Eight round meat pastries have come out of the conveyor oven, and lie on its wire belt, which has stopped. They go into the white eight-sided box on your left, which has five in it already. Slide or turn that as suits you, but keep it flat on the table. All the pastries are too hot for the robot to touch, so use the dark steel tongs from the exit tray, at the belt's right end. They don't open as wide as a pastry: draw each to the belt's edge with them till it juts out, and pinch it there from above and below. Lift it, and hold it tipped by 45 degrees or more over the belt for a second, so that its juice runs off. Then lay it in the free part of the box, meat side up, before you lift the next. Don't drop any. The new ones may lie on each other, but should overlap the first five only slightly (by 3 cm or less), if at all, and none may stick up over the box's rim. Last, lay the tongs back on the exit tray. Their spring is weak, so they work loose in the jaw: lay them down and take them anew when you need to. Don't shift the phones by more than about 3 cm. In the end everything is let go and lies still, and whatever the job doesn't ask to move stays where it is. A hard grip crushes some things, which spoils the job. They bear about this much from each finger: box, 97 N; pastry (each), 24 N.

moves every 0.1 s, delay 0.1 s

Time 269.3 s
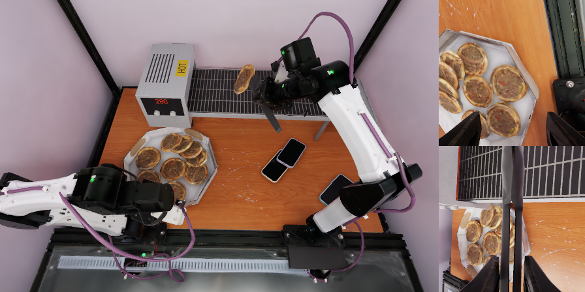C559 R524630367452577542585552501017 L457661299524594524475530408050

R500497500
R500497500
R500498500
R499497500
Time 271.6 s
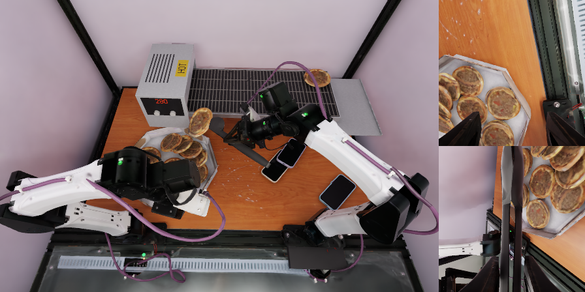C559 R499644337419559502559580511017 L472654298525596509477515404050

R471527470482487513500 L537480504495504490500
R471530471482486512500 L539479505495504490500
R471533472481485512500 L540480506495505489500
R473537472480485511500 L540480507494505489500
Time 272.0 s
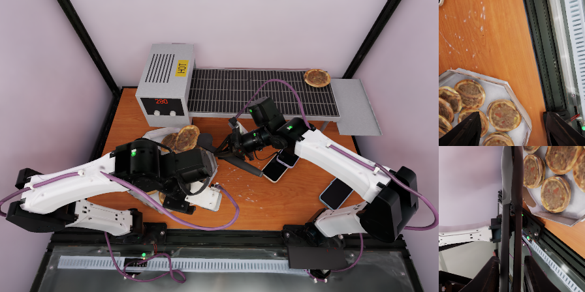C559 R491651329414550486549587506017 L480652299528596504476511403050

R476537470480485510500 L541480509494505488500
R477535468480485510500 L542479510495505488500
R480534468482485509500 L543485512495506488500
R483536468483485508500 L543489514495506488500
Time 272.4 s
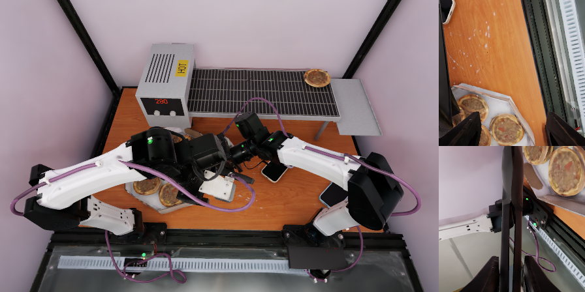C559 R483662323414540469543590497017 L490649302532595498476506403050

R487534472485487506500 L540493515496506489500
R492531478489490505500 L535505514496506491500
R495528483492493504500 L531515513496506493500
R497526487494495503500 L527524513496505495500
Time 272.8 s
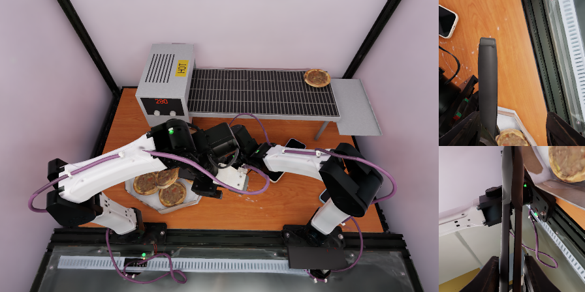C559 R478672317415533459540591492017 L498652306535593493475502403050

R500520489494496502500 L521520510497505496500
R502518486494496500500 L520521504498504496495
R504516484494496500500 L520517500499504495495
R505517483494496499500 L519518498499503495494
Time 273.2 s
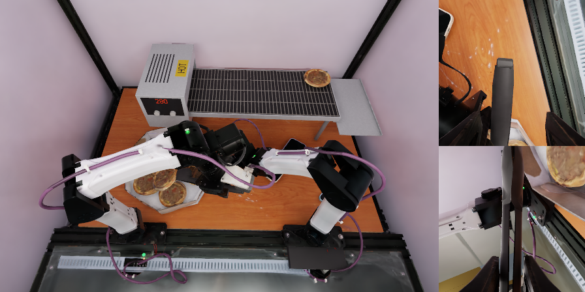C559 R476676316415531458537592492017 L501660308533594489474498403047

R506518484493496498500 L519516497499503495500
R507518487493497497500 L517510498499502495500
R507516487493497497500 L516508495499502495500
R508516486494497497500 L514506494499502495500
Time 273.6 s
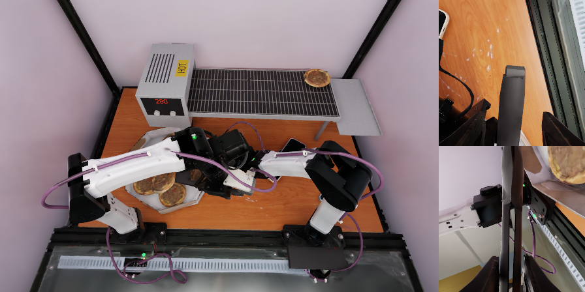C559 R476677315415530457537593492017 L503665308533594489474498404043

R508516486494497497500 L513507493499502496500
R508516486494497497500 L512507493499502496500
R508515487494497497500 L512506493499502496500
R507515487494497497500 L511506494499502496500
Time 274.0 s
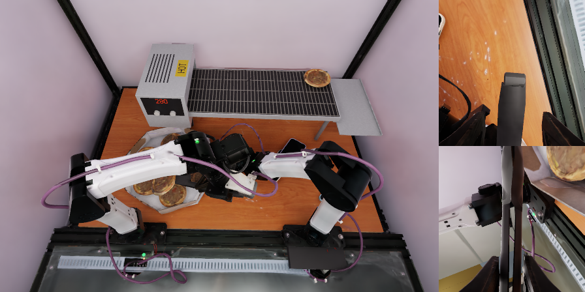C559 R476677314415530457537593492017 L504668307533594488473498404043

R507515488494497497500 L510504495499502497500
R508515488494497497500 L509502495499502497500
R508515489494497497500 L508500496499502497500
R508515489494497497500 L508500496499502497500
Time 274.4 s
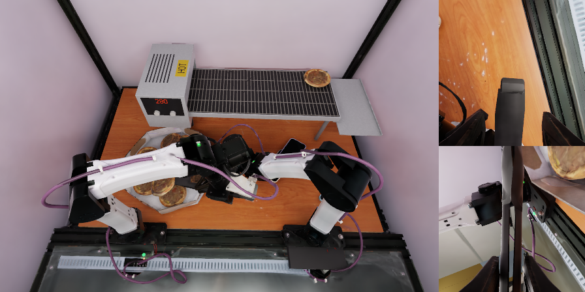C559 R476677313415530456537593492017 L505669306533594488473497404043

R508515489494497497500 L508500497499502497500
R508515489494497497500 L508500497499502497500
R508514490494497497500 L508500497499502497500
R505507492496498498500 L508500497499502497500
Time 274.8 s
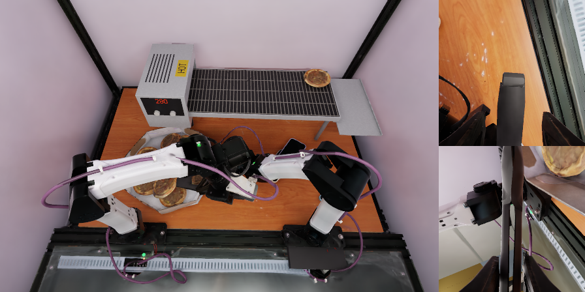C559 R477680312416530455538592490017 L505669306533594488473497404043

R502500496 L507500497499501497500
R500497498 L505501498
R500497499 L503500498
R500497500
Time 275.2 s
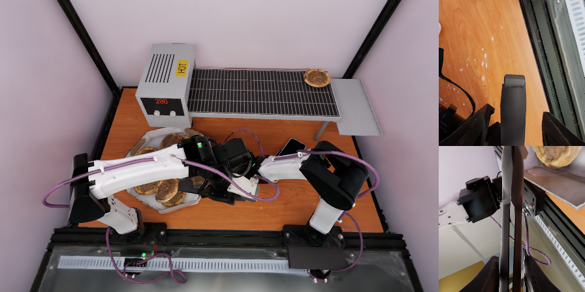C559 R478682310417530453540591488017 L506670305535593487472498404043

R500498500
R500498500
R500498501
R500498501
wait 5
L499500501500500501495
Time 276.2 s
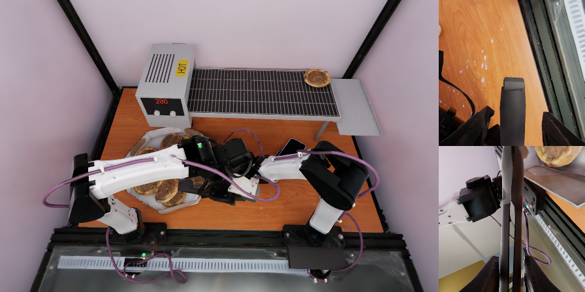C559 R478682310417530453540591488017 L507670305536592487472497404043

L499500501500500500495
L499500500500500500490
L500500500500500500490
L499500500500500501490
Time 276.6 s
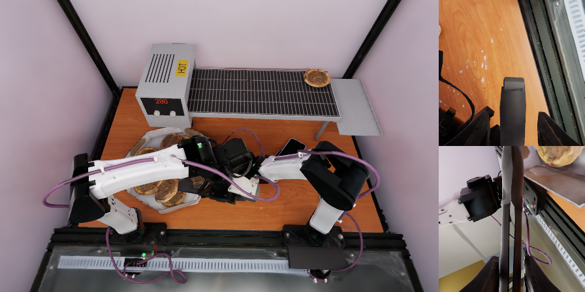C559 R478681310417530453539591488017 L507670305536592487472497404034

L499500501500500501490
L499500500500500500490
L499500500500500500490
L499500500500500500490
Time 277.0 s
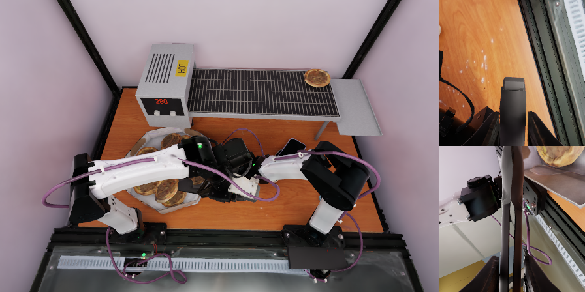C559 R478681310417530453539591488017 L507670305536592487472497404019

L499500500500501500491
L499500500500501500495
L500500500500500500495
R499503500 L501503500500500500495
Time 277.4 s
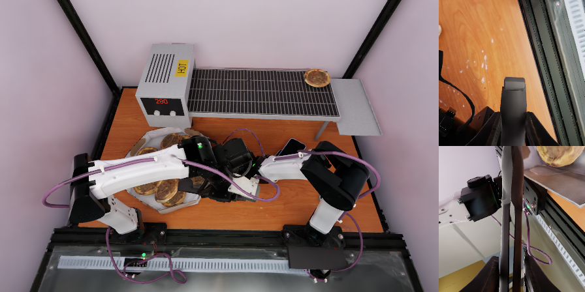C559 R478681310417530453539591488017 L507670305536592487472497404017

R499506500501500501500 L502506500501500499505
R499511500501500501508 L502511499
R500516499 L502516499500500500500
R500516499501499501514 L502515499
R501514499501499502510 L502512499
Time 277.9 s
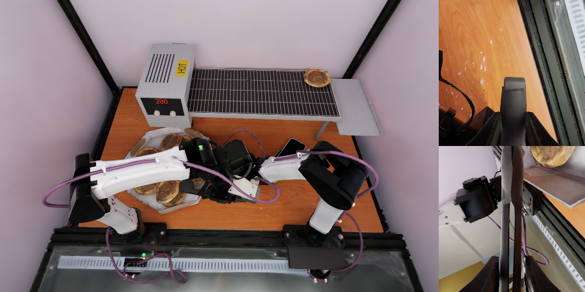C559 R478684310417530454540591488019 L507672305536592487471497404017

R503513498500499501520 L504510498
R506514496500499501512 L506509498
R512511493499499500508 L511506495
R517508492 L516503494501499501500
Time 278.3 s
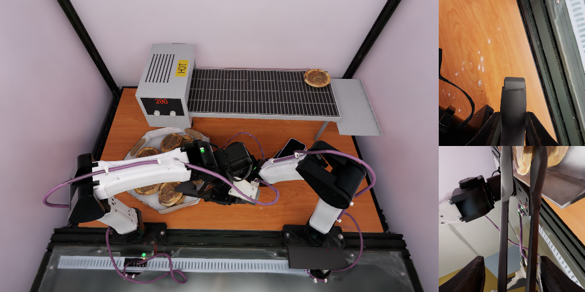C559 R479686309417530454540591489039 L508674304536592486471497404017

R521502491 L522499493
R522494492500499501500 L526492494502499499500
R517495495 L522488497502498497500
R515495496498499499500 L518487498501498498500
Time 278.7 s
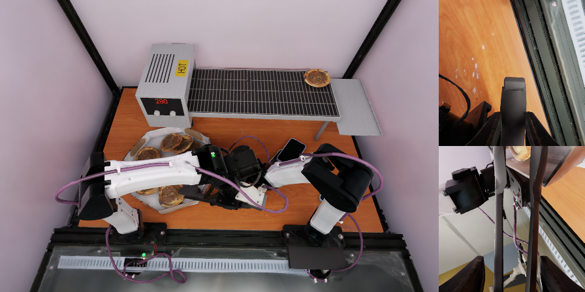C559 R485686306417530453540591489039 L512675301533593485469496405017

R514497496497499498500 L515488498
R516499495496500497500 L515488498
R515500495497500497500 L513489497
R511496498498500498495 L514487498
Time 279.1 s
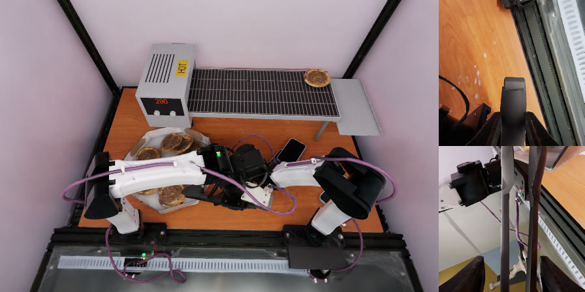C559 R488683305417530453539591489040 L515673300533593485470496405017

R509492501499500500495 L515485499501498498500
R506494502498500500490 L513487500501498498500
R504496502499500500490 L510490500501498498500
R502500502498500499493 L507493499501498498500
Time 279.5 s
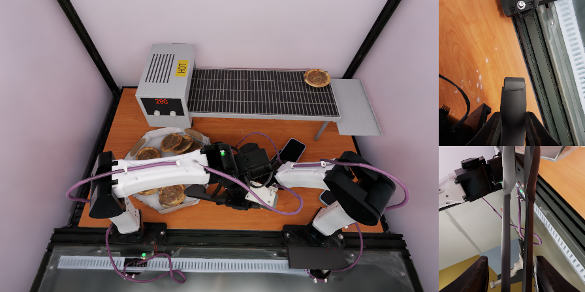C559 R490680305417530453539592490031 L517670300533593485470496405017

R502501502 L507494500
R501500502 L507494500
R501500503 L507494500
R500500503 L506495500
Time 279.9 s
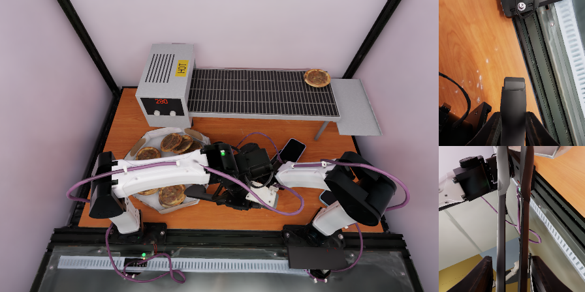C559 R491681304418530452540591489027 L518670300533593486471496404017

R499500503 L506496500
R498500503 L505497500
R498500503 L505497500
R498500503 L504497500
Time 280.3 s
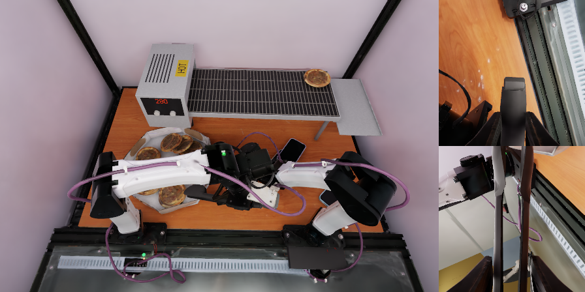C559 R491680304418529451539591488027 L518670300533593487472497404017

R498500503 L504497500
R498500502 L504498500
R498501502 L503498500
R499502501 L503498500
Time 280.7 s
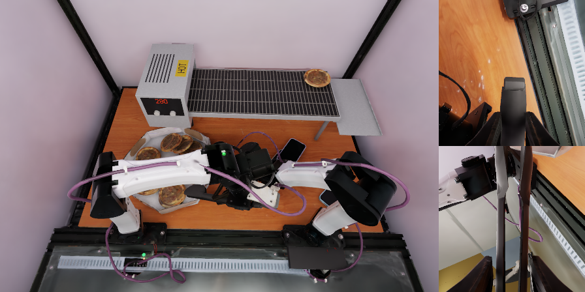C559 R491680305417529452539591488027 L518669300534593487472497404017

R499502501 L503498500
R499502501 L503498500
R499502501 L503498500
L503498500
L503498500
L503499500
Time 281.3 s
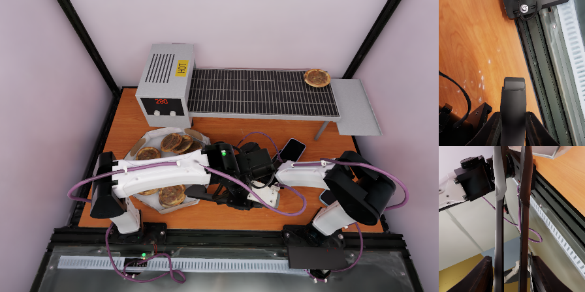C559 R491681305418529452540591488027 L518669300534593487472497404017

L502499500
hold
hold
hold
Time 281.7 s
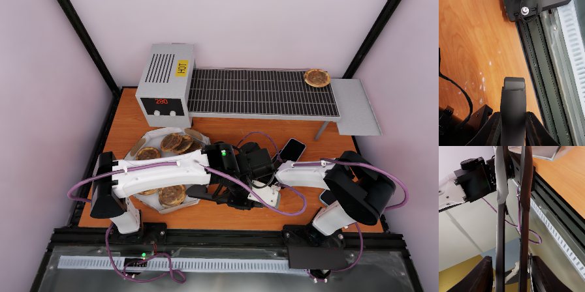C559 R490681305417530452540591488027 L519669300535593487472497404017

hold
hold
hold
R500500499500500500481 L499500499500501500490
R500500499500500500481
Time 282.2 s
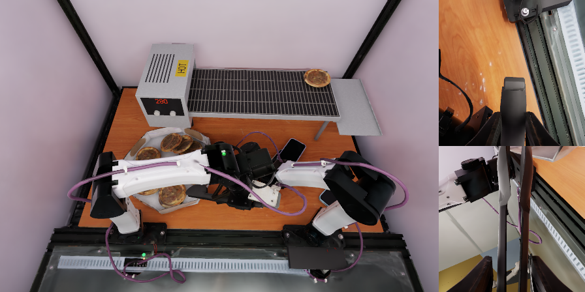C559 R490681305417530452539591488024 L519669300535593487472497404017

R500500499500500500488
R501502499499501499494
R501502500499501499494
R501502500500501499494
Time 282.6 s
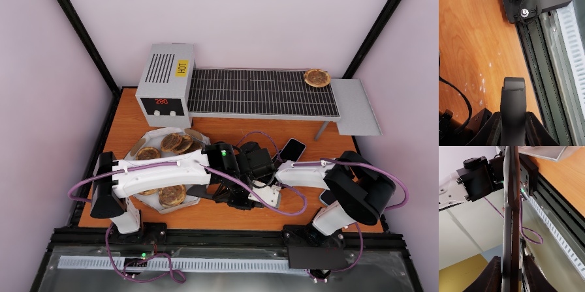C559 R490680305417529452538592489014 L519669300535593487472497404017

R501502500 L495496500500500501514
R501502499 L492492500500501502507
R502501499 L486479498501500501526
R503499497498499499490 L478468498503498501517
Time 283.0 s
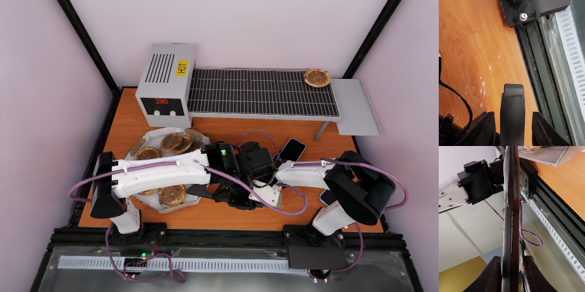C559 R490680306416530454539592489014 L521667299538592486471497404029

R504498495498498499490 L472472498503497503513
R505494496497498499490 L466467495504497503506
R505490497497499500490 L462466495505496503506
R506487498 L463471495505495505500
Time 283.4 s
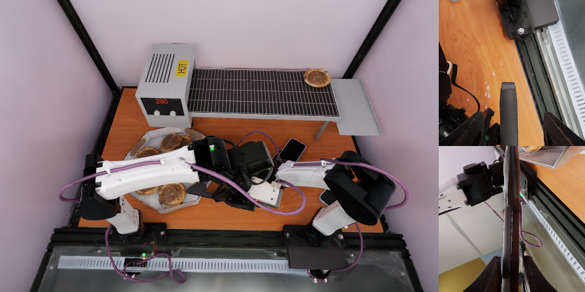C559 R490680306416530454539591489014 L520658298543589487469501405045

R508478511498502502490 L461480498505494506500
R512472522498505503490 L459490502506493508500
R512471524498505504490 L461500505506492510500
R513468525498504505490 L461506506506492511500
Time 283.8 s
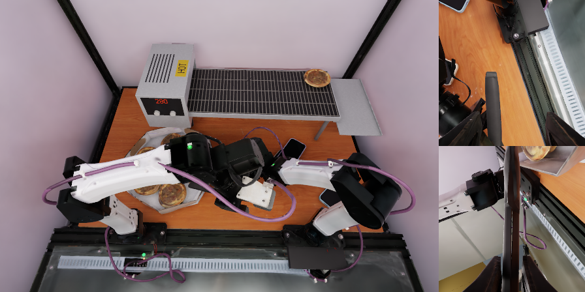C559 R491677312414530460538591486014 L514647294548587489468505405049

R513468522498503506490 L461512506505492512500
R514466525497504506490 L460516507505492513500
R517465527498505507490 L458518507506492514500
R519463527498505507490 L458518507506493514500
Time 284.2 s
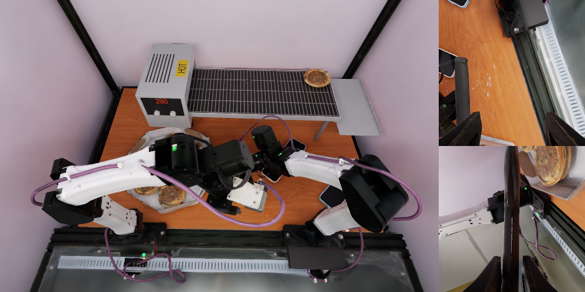C559 R495670323409527469533593484014 L509645294548587492470508405049

R519464525498505506490 L459519508506493514500
R520464525497505506490 L458519508506493514500
R521465524497505505490 L458519508506492514500
R521466524497505505490 L458519508506493514500
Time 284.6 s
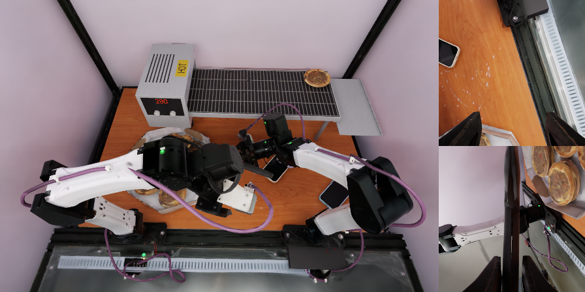C559 R500662335405524480527594482014 L503646293546589495470510405049

R523467524497505505490 L458519509507492513500
R523468523496505505490 L457520509507492513500
R524469522496505504490 L458520509507493513500
R524471523495506504490 L458520510507493513500
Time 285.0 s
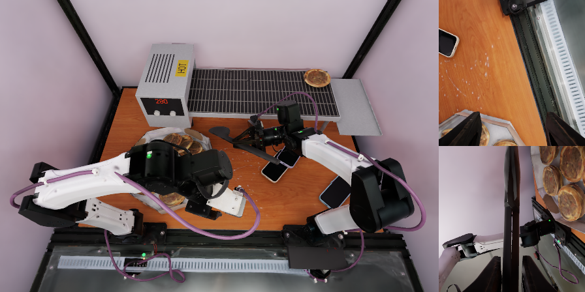C559 R506654346403521491522595480014 L497647293544590498471512405049

R525472524495506503490 L459520511507493514500
R525475525494507503490 L459521510507492514500
R526478526493507503490 L459521510507492514500
R526481527492507503490 L458522511507492514500
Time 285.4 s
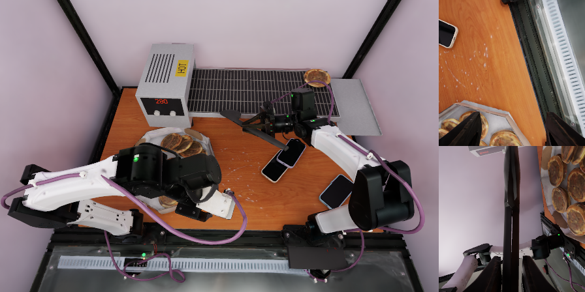C559 R513647355402519502518596478014 L492647293543590500472514405049

R526485526491507502490 L458521512508493514500
R527485526491507502490 L458521512508493514500
R528485526491507502490 L458521512508493514500
R529487526490508502490 L458522512508493514500
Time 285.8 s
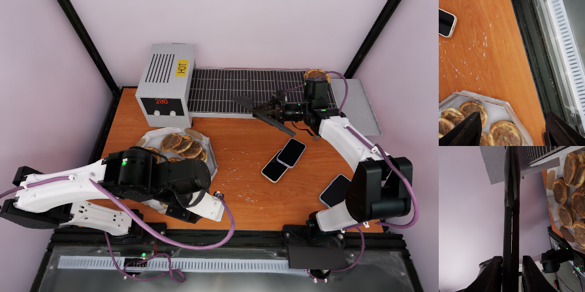C559 R523641368403519514514595473014 L485649293541591504472517405049

R529489526489508502490 L458522513508493513500
R530490526489509503490 L458522513508493513500
R530491526489509502490 L459522513509493513500
R532493527489509502490 L460522513509493514500
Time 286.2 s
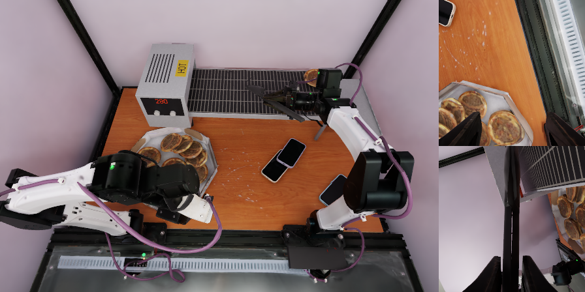C559 R532637378405519525510594467014 L478651293540591507473519406049

R533494528489510502490 L460523514509493514500
R534496527488510502490 L460523515509492514500
R534498526488511502490 L459522515509492514500
R535497527488511502490 L460522515509492514500
